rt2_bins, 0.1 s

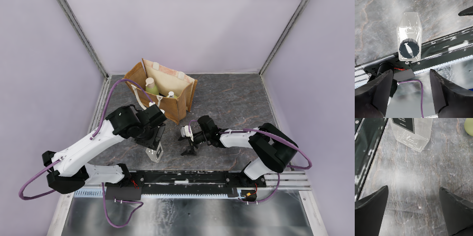R 162 14 63, -20 91 -36, 98 19 -6, 77. L 117 151 233, 26 -10 -96, -36 -93 0, 58. Camera -114 19 864, 49 2 -87, 0 -100 -2

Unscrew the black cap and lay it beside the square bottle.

0 127 132 125 130 129 131 26 128 128 128 128 128 128 81
